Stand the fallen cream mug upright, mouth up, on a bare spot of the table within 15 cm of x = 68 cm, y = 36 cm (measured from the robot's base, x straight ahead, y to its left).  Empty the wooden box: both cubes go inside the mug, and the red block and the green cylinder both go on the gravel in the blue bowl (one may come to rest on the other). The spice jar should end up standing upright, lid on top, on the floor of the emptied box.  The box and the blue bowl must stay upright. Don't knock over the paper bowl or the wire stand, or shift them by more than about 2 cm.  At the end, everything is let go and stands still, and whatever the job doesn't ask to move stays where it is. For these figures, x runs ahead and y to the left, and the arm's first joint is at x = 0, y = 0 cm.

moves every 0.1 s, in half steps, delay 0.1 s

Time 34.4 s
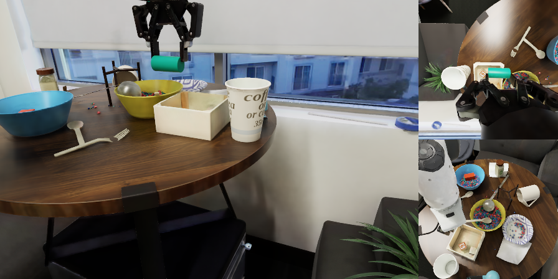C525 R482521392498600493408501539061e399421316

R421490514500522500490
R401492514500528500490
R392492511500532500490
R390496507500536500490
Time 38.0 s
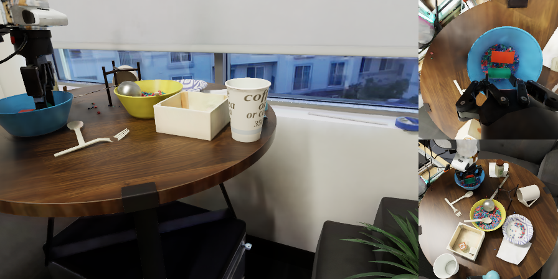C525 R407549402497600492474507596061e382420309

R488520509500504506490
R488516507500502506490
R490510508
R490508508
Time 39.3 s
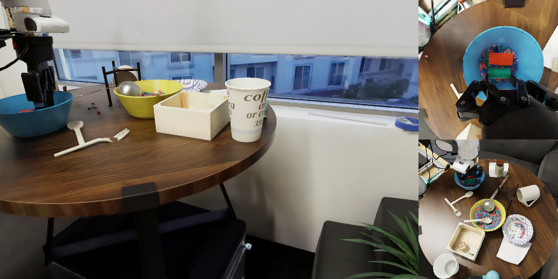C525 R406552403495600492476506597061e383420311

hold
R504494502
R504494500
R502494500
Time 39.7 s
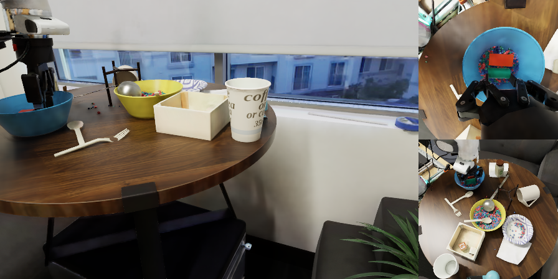C525 R405552403494600492475506597061e383420312

R502496500
R502496500
R502496500
R502496498500500498514
R500498498500500498511
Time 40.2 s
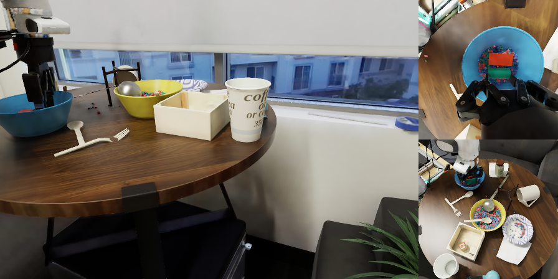C525 R406551403494600492475506597061e383420312

R500498498500500498511
hold
hold
hold
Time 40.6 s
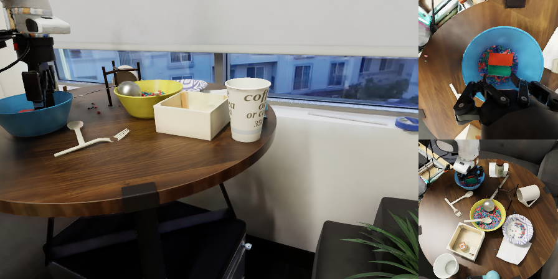C525 R406551403494600493474506597072e383420312

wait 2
R502500496
R502500496
R502502496
R502474498
R504446502
R511406522
R518376543
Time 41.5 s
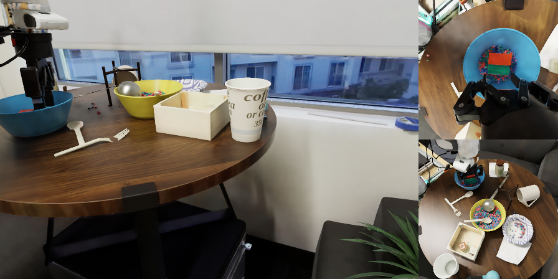C525 R406544405496600493474506596072e381420309

R529372573502488500500
R538382592502474500500
R542416598502460502500
R543446600502452502500
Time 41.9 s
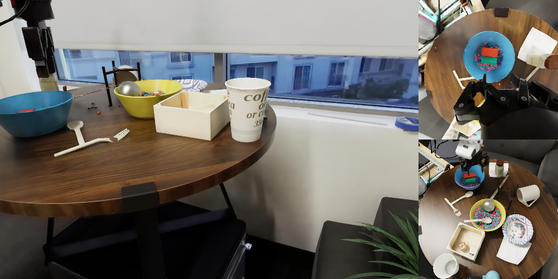C525 R409525416499600497463502593072e381420309

R535480574498464504500
R533498573498462504517
R533504573500456502517
R534504581502448502514
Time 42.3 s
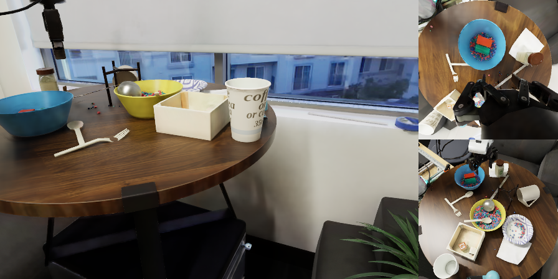C525 R413523426500600498445501583086e386421316

R536506586504444500500
R536508590506444500500
R538512592506444500500
R536514594506444500500
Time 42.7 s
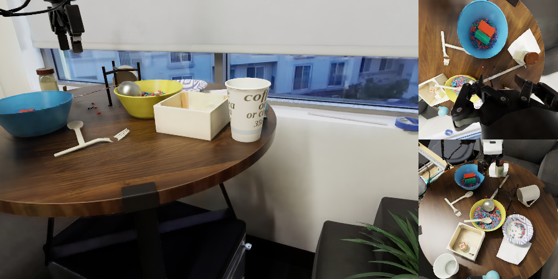C525 R417522436501600501424500566088e391422323

R538514594508442500500
R536514596508442500500
R538514594508442498500
R538514594508444498500
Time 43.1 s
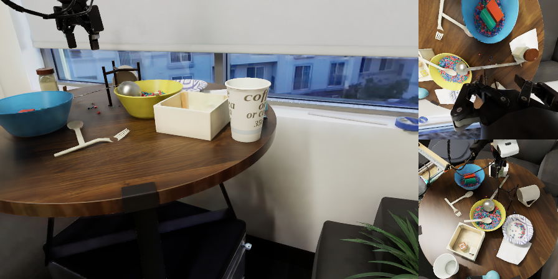C525 R420522446501600505411498545088e396424329

R538514596508444498500
R536516596508444498500
R536518598510442498500
R537524600510442500500
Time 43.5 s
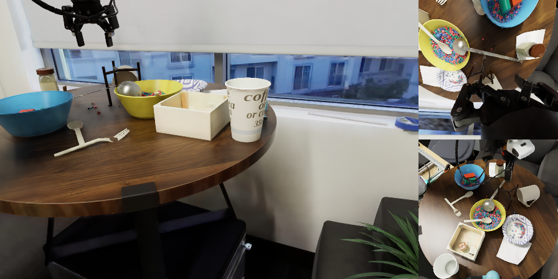C525 R424522458500600510401499515088e401428338

R535530603510442500500
R535542601508448498500
R534550595508454498500
R530552585506462500500
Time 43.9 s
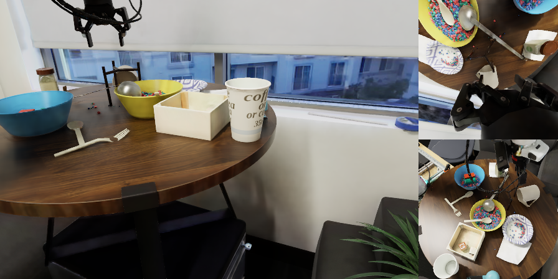C525 R428524468499599513400499493088e406432344

R525546571506470500500
R521544559504480500500
R518542547504486500500
R516540539502490500500
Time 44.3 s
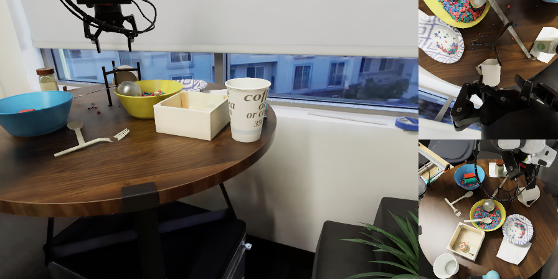C525 R430529474497599514402499482088e410437350

R514538533502490500500
R513536531502492498500
R511534532502492498500
R511534530504494498500
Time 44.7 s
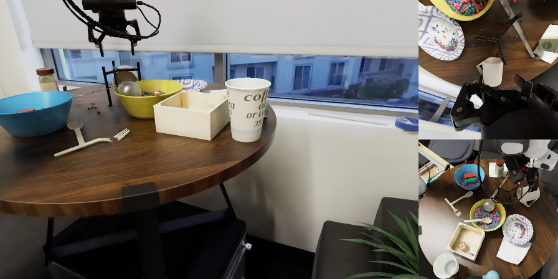C525 R431532477496599514402499480088e412439353

R509534530504494498500
R509530526502494498500
R507526522
R507522520
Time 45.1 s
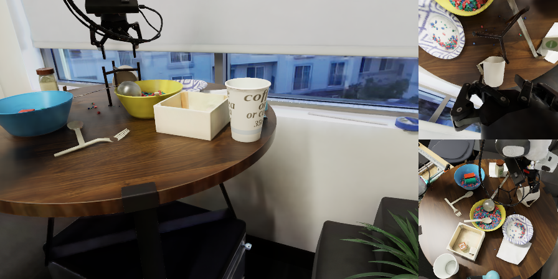C525 R431533478496599514402499479088e412440354

R505520518
R505520516
R505520516
R505518514
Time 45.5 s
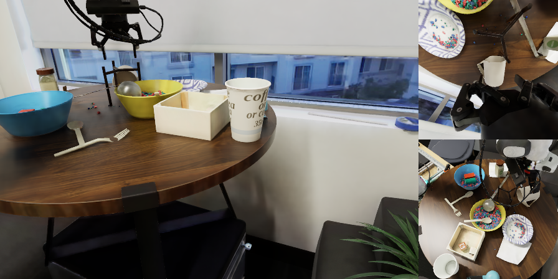C525 R431535479496599514403500477088e413441355

R505514512
R506508508
R506500502
R504496500
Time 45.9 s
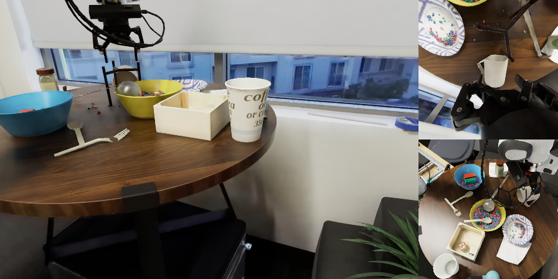C525 R432536480496599515403500477088e413443356

R502496498
R500496496
R500498494
R500498494
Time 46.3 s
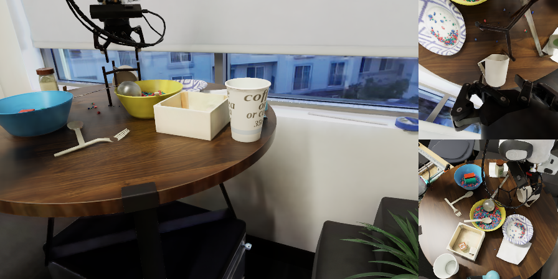C525 R432536481497599515403500477088e413443357

R500498494
R498498494
R498498494
R498498494
R500516498498500500500
R500534500496502500500
R500552502494502498500
R498566506494502498500
R498554508
R499548512
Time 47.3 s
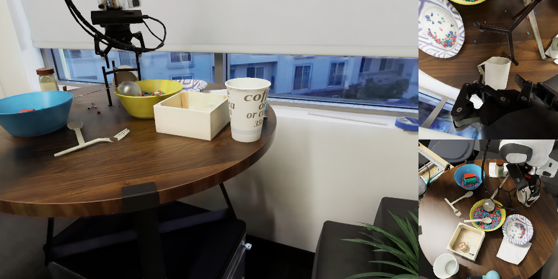C525 R432543480497599512403500476088e414445358

R501542514
R503532514
R501532514
R501532514
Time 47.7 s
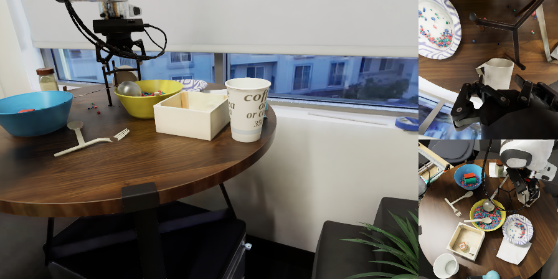C525 R432547480497599511403500475088e414446360

R501526514500506500500
R499526512500506500500
R501526514500506500500
R501526514502506500500
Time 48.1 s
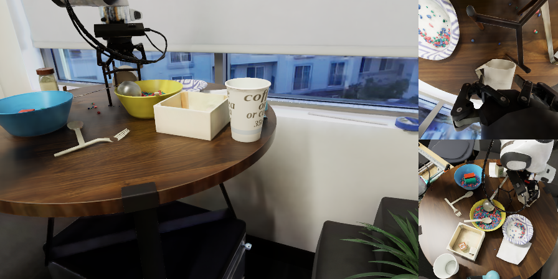C525 R432549480497599511403500475088e415448361

R501528514502506500500
R499528512502506500500
R498524510500506500500
R498518508500506500500
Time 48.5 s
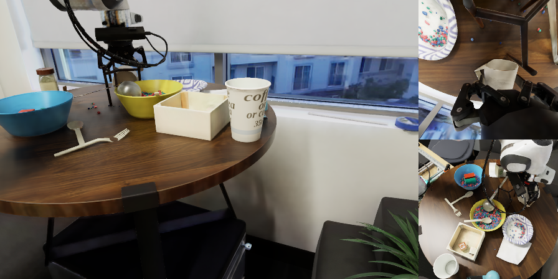C525 R432552481497599511403500475088e415448361

R500514508500508500500
R500510510502508500500
R500510510502506500500
R500510508502506500500
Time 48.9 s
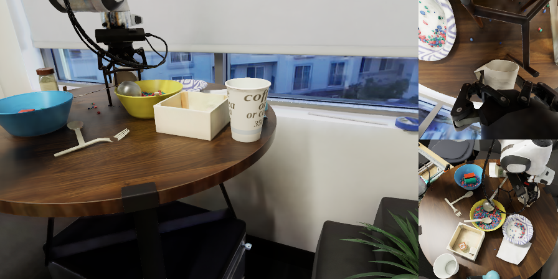C525 R432552481497599511403500475088e415449362

R498510506
R498508506
R498504504
hold
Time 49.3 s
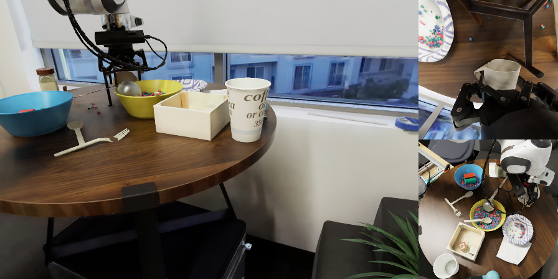C525 R432554481497599512403500478088e415449362

hold
hold
hold
R500498502500500500460
R500498500498500500460
